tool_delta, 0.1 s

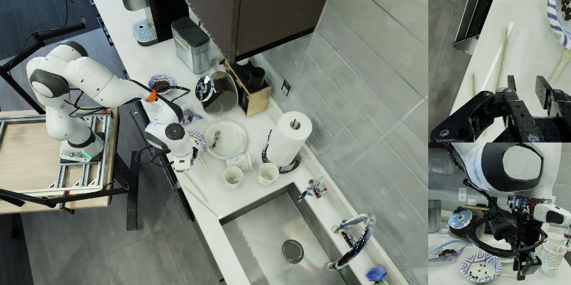R -121 1214 501, 6 100 2, 65 -6 76, 30. Camera 1307, 0 89 46, 100 0 0

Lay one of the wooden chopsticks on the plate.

R474462505507503522499
